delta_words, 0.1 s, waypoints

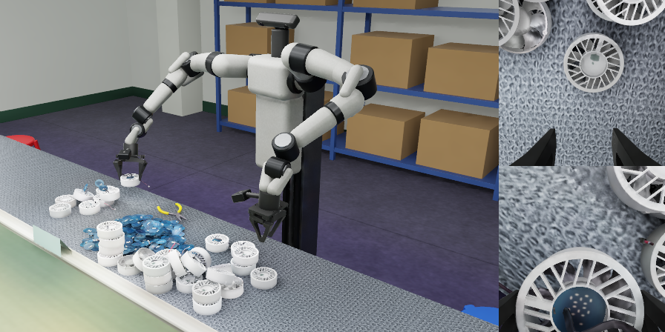R -470 753 1929, -3 94 -33, -100 -2 3, 75. L 45 666 1272, -7 100 4, 57 1 82, 36. Base. Camera 824, 0 34 94, 100 0 0

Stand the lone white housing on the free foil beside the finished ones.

R left 2 down 11 away 5 tipaway 0 close 10 L right 0 tipaway 0 close 1
